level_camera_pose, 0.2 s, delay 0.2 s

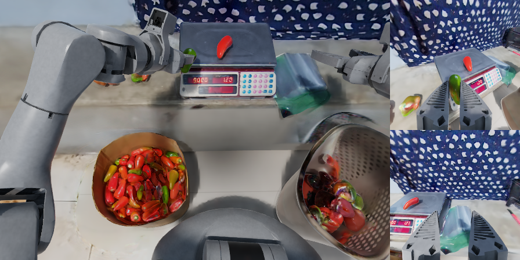R 388 432 461, -6 52 85, 100 2 6, 101. L -30 482 504, 35 66 66, 89 -3 -45, 33. Base. Camera 1117, 0 89 46, 100 0 0
R597608365494552585600502506101 L493621376535566566589497455033 B500500500

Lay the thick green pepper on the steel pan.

R597608365494552585600502506102 L497622389530568567592499460029
